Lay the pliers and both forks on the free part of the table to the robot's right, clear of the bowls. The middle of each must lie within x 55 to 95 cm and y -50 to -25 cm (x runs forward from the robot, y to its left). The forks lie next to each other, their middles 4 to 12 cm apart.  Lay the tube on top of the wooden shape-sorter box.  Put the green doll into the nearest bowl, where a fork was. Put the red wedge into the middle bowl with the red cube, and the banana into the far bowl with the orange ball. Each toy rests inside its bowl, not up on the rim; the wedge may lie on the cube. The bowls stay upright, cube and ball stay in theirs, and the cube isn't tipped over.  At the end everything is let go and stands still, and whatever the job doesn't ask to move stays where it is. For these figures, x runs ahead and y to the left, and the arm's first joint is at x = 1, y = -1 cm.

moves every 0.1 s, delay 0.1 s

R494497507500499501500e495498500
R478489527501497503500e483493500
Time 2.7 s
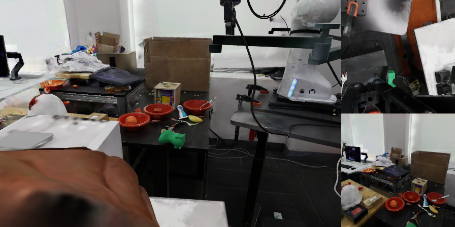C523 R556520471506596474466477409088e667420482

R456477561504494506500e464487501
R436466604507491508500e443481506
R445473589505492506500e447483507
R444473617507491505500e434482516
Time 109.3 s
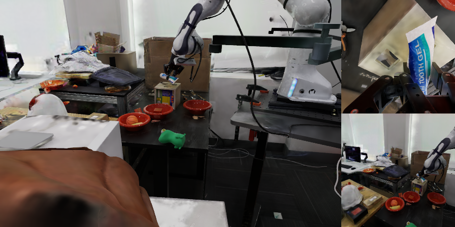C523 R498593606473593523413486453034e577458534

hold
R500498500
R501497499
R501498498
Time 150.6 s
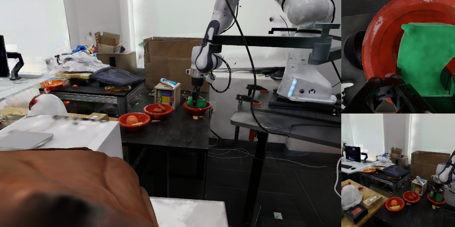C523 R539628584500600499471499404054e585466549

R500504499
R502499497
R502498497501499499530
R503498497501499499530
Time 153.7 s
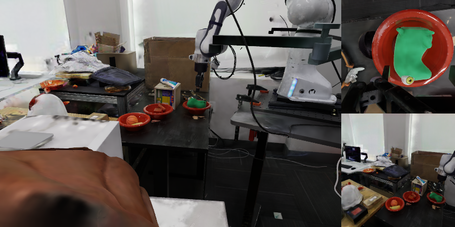C523 R543604582499600502472502404084e593446540

R502477499
R501487499
R501494499
R501498498
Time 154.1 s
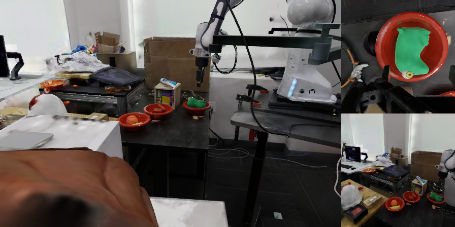C523 R544597582500600502472502404084e596441537

R500500498
hold
hold
R498498501
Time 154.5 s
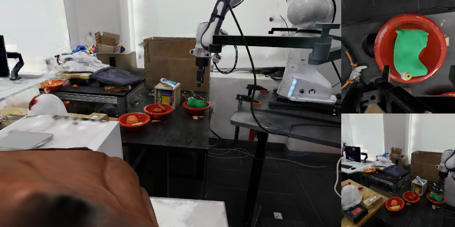C523 R545598581501600501472501404084e597440538

R498498502
R497499502
R498500502
R498501501
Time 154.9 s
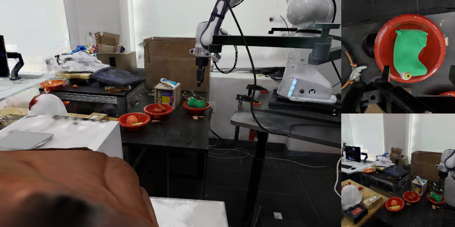C523 R545597581501600500472501404084e597440538

hold
hold
hold
hold
hold
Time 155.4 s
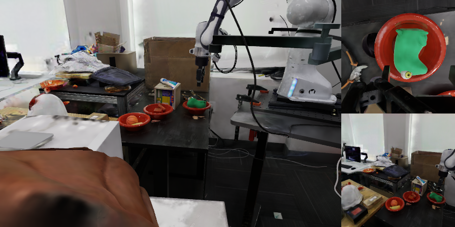C523 R544597582501600500471500404084e597440538

hold
hold
hold
hold
hold
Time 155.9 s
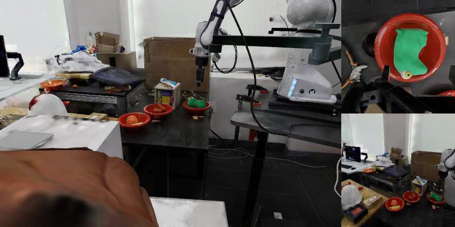C523 R544597581501600500472500404084e597440538

hold
hold
hold
hold
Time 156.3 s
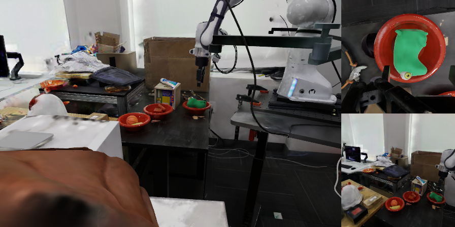C523 R544597581501600500472500404084e597440538

done
